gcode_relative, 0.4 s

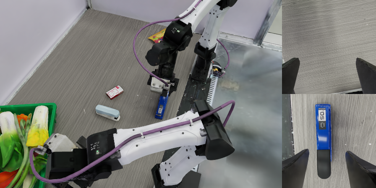R 125 -18 104, 0 45 -89, 100 7 3, 58. L 241 400 167, 55 -12 -83, -17 -98 3, 86. Camera 4 561 868, 20 -57 -80, -94 -34 0

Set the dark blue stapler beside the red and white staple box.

T1 G91 G1 X-0.4 Y-0.1 Z-0.1 A-0.2 B0.0 C-0.2 S58.2
